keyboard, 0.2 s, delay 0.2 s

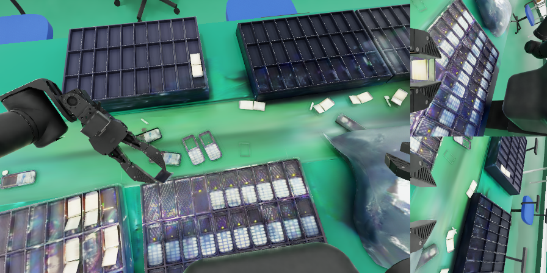R 462 513 173, -42 60 68, 86 3 50, 52. L -125 568 140, 68 56 -47, -66 21 -72, 35. Camera 782, 0 92 39, 100 0 0

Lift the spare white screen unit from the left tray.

R> x1 L> d25 r4 w52 k5 q15 l3 x11
